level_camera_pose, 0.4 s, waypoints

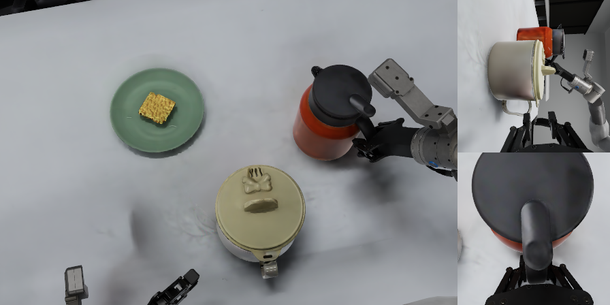R 236 771 332, -38 82 42, 74 0 67, 23. L -58 751 88, 70 17 69, 12 -98 13, 25. Camera 870, 0 93 37, 100 0 0
R559693333462582542574500567023 L485688272570517569512402513025

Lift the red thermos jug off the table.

R558685333462582542574500567000 L484687277568519571529404499026
